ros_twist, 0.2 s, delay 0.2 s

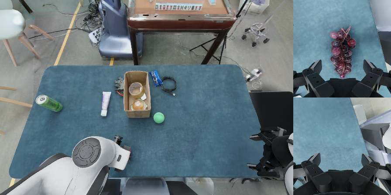R 300 -373 307, -2 3 -100, -93 37 2, 85. L 280 130 93, -1 0 -100, -95 31 1, 85. Camera 293 -19 765, 39 1 -92, 3 -100 0

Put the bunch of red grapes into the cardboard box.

right_twist: {linear: {x: 0.000, y: 0.000, z: 0.000}, angular: {x: 0.00, y: 0.00, z: 0.00}}
right_gripper: {position: 0.085}
left_twist: {linear: {x: 0.001, y: 0.002, z: -0.092}, angular: {x: 0.00, y: 0.00, z: 0.00}}
left_gripper: {position: 0.085}
